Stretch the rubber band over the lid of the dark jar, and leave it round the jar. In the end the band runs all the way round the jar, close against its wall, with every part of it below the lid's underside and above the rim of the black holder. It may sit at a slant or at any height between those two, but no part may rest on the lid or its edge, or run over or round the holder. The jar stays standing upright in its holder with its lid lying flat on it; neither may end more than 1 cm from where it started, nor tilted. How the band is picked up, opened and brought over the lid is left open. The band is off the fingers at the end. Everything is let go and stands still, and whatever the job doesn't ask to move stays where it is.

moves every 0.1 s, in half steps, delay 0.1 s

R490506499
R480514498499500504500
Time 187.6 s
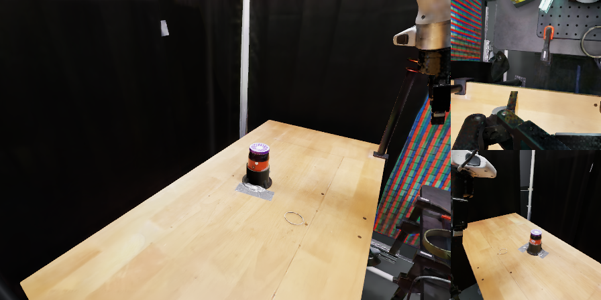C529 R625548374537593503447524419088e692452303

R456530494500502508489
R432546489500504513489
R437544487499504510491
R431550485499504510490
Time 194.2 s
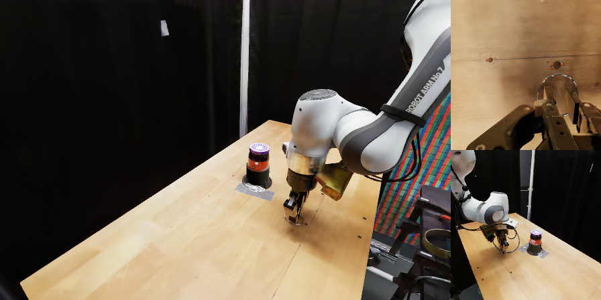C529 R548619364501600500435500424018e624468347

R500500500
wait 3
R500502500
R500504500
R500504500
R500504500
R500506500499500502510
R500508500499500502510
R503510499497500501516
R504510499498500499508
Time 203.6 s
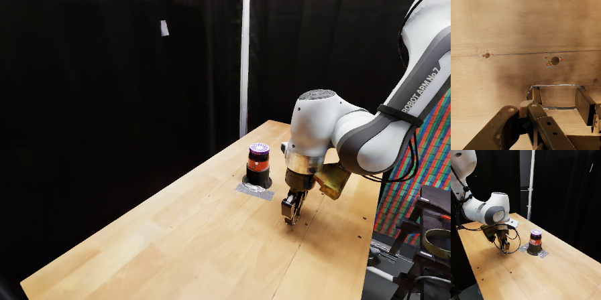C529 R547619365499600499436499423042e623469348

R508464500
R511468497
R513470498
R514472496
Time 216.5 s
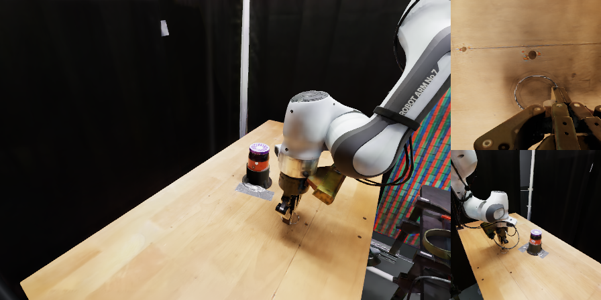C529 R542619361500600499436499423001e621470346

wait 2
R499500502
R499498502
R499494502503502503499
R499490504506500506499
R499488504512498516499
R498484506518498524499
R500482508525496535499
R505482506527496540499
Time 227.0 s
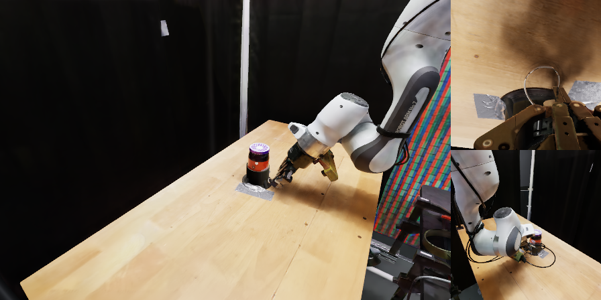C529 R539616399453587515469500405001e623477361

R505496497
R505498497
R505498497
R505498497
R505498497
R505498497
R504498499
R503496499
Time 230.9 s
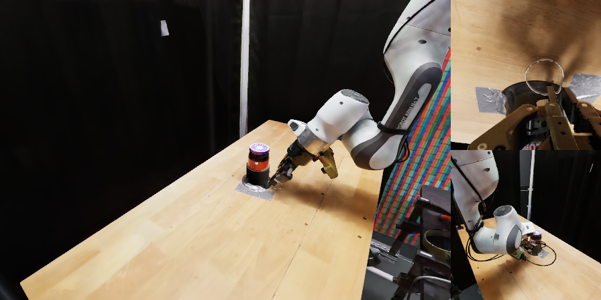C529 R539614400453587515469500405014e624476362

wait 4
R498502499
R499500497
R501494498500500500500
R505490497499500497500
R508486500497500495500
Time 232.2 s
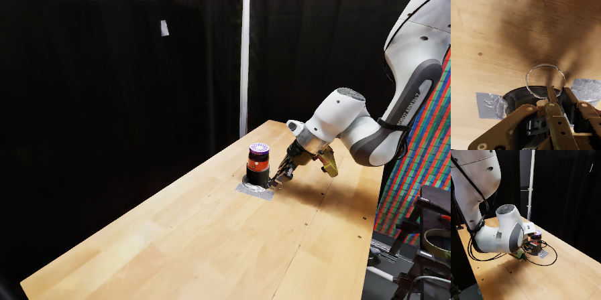C529 R540615400457589513469499405014e628475365

R519474512494500479500
R520476510496496480500
R519480506495496482500
R515484500497496484500
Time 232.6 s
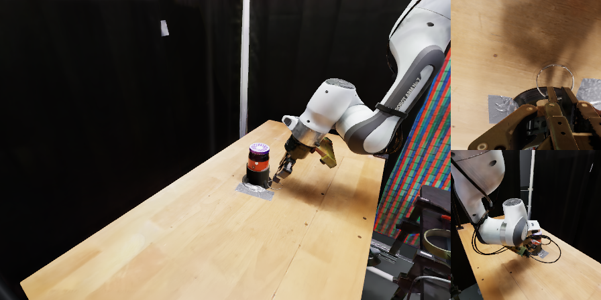C529 R543613403466593511467499406014e636474371

R511486497497496489500
R508488494498494493500
R506488494497494495500
R506488495499496497500
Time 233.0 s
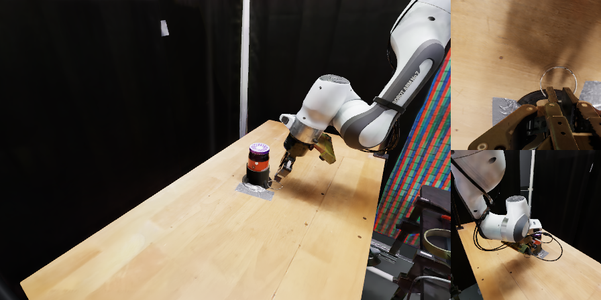C529 R544613403471595510467500406014e638473372

R506488495
R504488495
R504488495
R506490495
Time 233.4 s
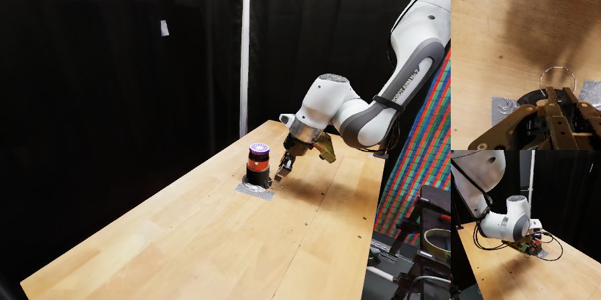C529 R543612403471595509467499405014e638473372

R507492498
R507494498
R508498496
R506500495
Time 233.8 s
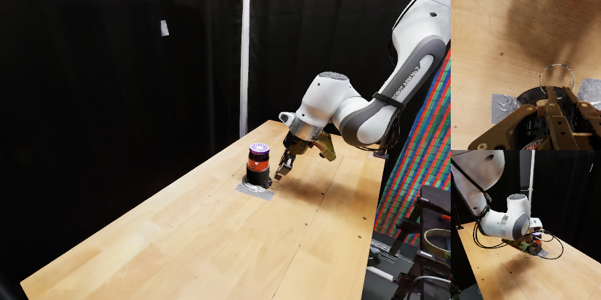C529 R544611403472595509468500405014e639472372

R505500497
hold
hold
hold
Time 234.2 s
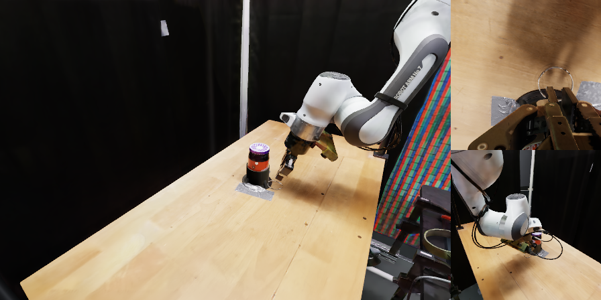C529 R544611402472596509468500405014e639472371

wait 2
R497502501498500499500
hold
R498504506497500495500
R501508509497498491500
R500510513497498489500
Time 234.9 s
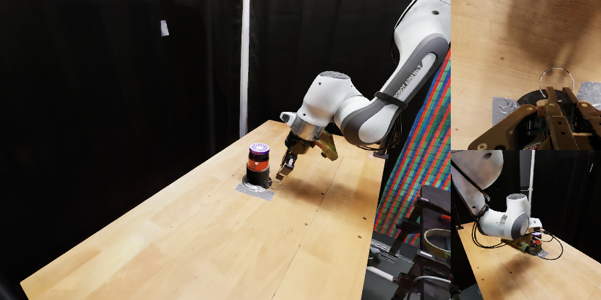C529 R545611403473596509468499405014e640472371

R496510520495498488500
R493512521495500488500
R489514522493500487500
R487520521493500487500
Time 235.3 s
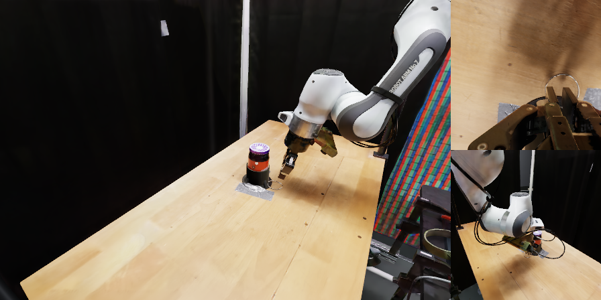C529 R547611404480598507468501405014e640472372

R484524518493498489500
R483528515494498494504
R481532513495498496500
R482534511
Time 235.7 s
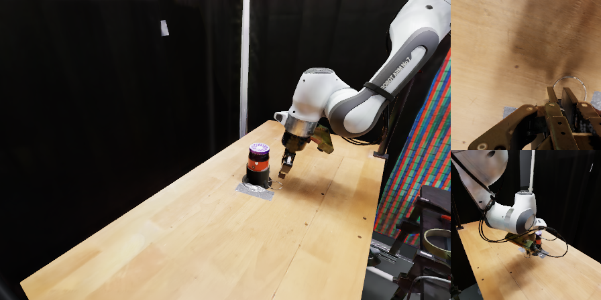C529 R548612406485599506468501405016e640473373

R482534509
R482534509
R482532511
R484530512
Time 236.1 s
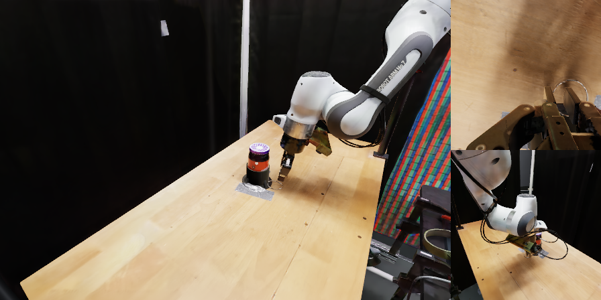C529 R547615406486599504468499405018e639475375

R483528514
R483526514
R483524514
R483522514
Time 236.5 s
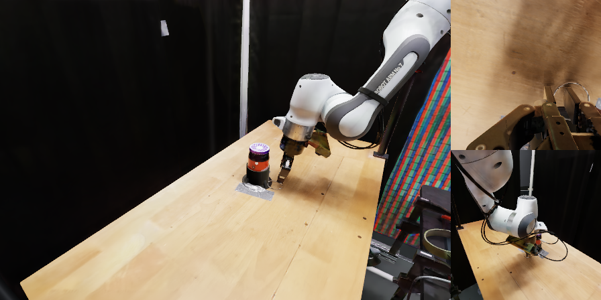C529 R547616406486599503468498405018e639476376

R483520514
R485518514502498501482
R486516512502498501482
R489514507502500501485
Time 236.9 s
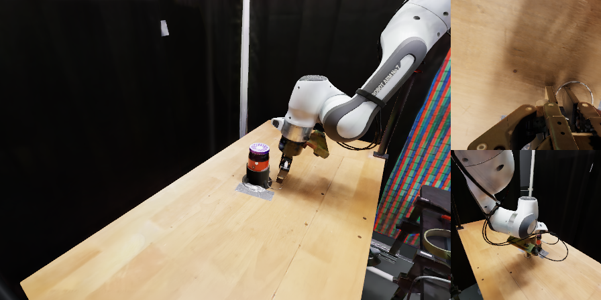C529 R546618407486599504468499405010e638477376

R494508505502500501495
R497504501
R497502501
hold
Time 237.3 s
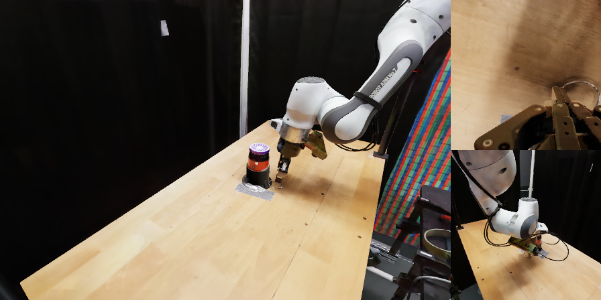C529 R546619407486599504470500405000e637479377

hold
hold
hold
hold
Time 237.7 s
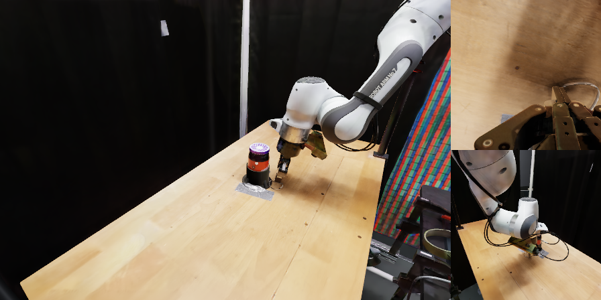C529 R545619407486599504470500405000e637479377

hold
R500500500
R501494498
R501490498
R504480495
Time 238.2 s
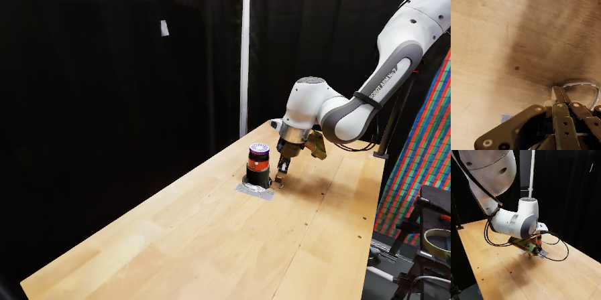C529 R545619407486599505469500405000e637478376

R507472492
R512462487
R518450483
R524444478
R531440474
R536446472
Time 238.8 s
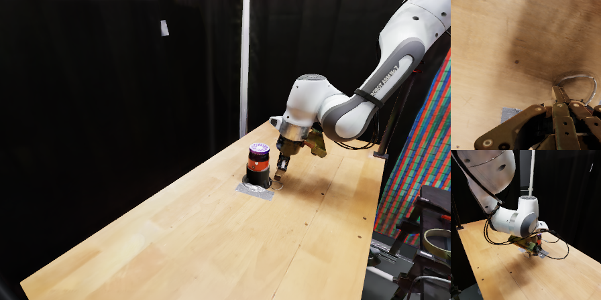C529 R545616407485599505469500405000e638477376

R536454472
R533464475
R530470478
R527474479
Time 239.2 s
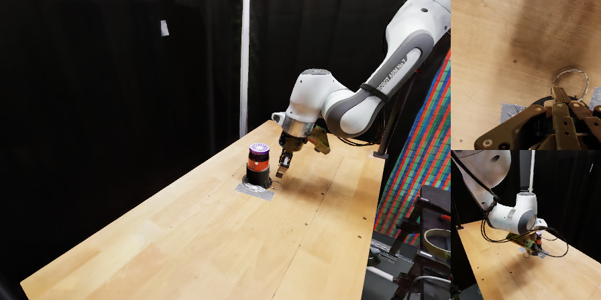C529 R546613406484599505468500405000e639474374

R527476481
R525476481
R524476484
R519480491
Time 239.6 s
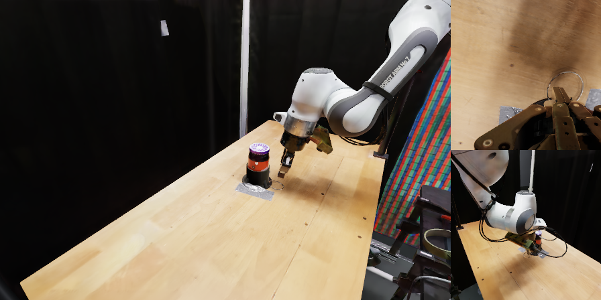C529 R548611404484599504467499405000e641473373

R514488496
R506496500
hold
R496504501
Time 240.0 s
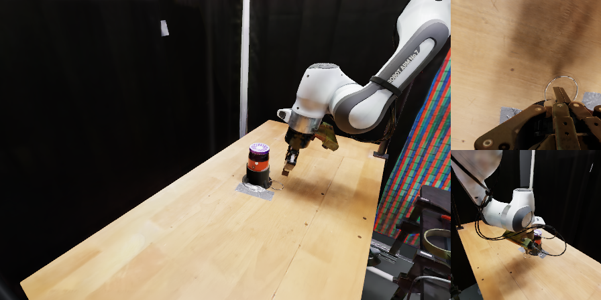C529 R550609404485599505468500405000e642470371

R495504503
R493504502
R493504502
R493504502
R493504502
R493504502
R493504502
R493504502
R493504502
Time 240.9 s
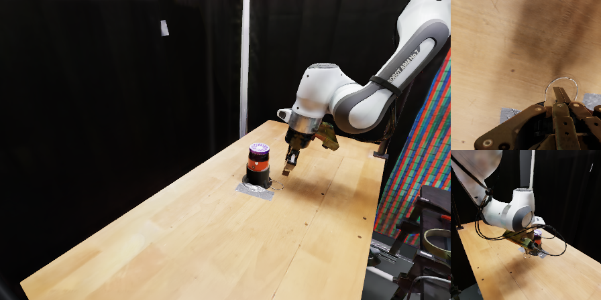C529 R550609404486599505469500405000e642470371

R496504501
R496502499
hold
hold
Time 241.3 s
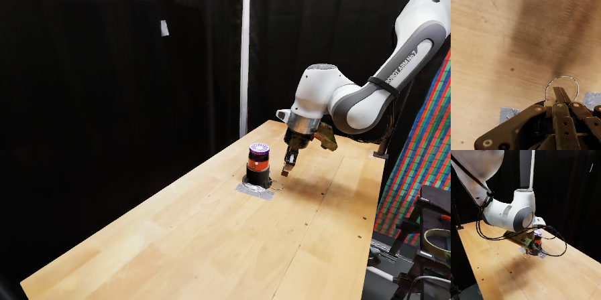C529 R549610404485599504468499405000e642471372

hold
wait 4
R501500503499504497500
R501500503499506497500
R499504504497516495514
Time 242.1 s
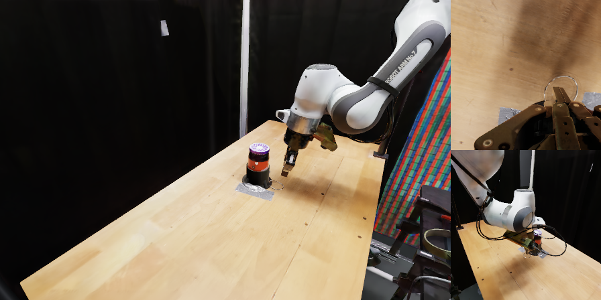C529 R549610404486599504468500405000e641471372

R497506503495526494505
R494510505494536492507
R492514506493544489500
R491516510493548487508
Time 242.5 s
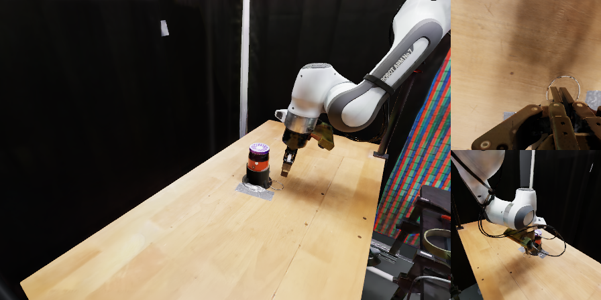C529 R549610404490599503459499409008e640471371

R491518510493548487505
R490518512493546489508
R493518510495544490500
R495520511496536492500
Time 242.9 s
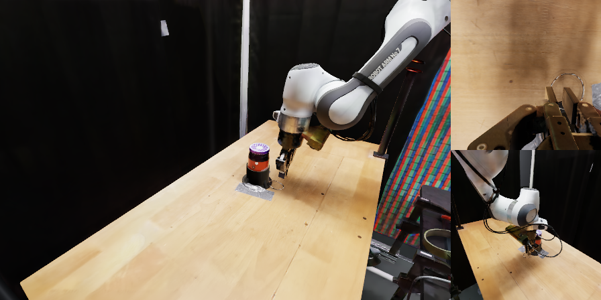C529 R548611404496600501441499419017e637473371

R495522509495528494500
R496526507497518497500
R498528506499514497500
R500526506501510498500
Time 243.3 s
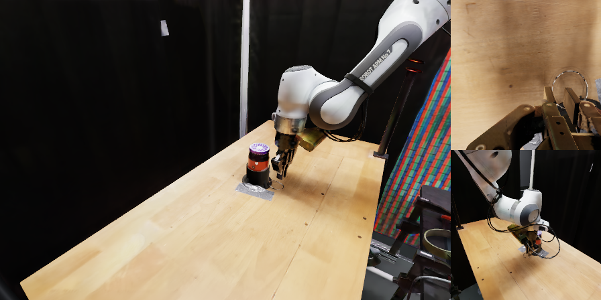C529 R548613405499600499433499426018e635475371

R501526504501508498500
R498524506500508500500
R498522506502506501500
R498522508502506501500
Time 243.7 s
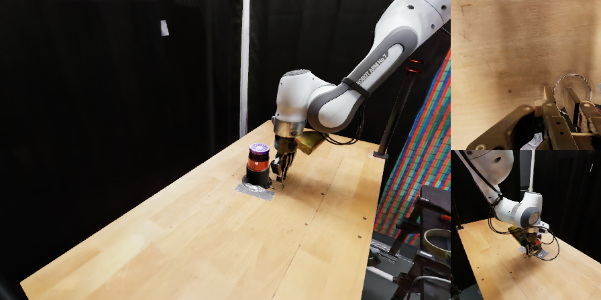C529 R548616405500600498432499427018e633477372

R498522508502506501500
R498522508504506501500
R498524508504506501500
R498524508504506501500
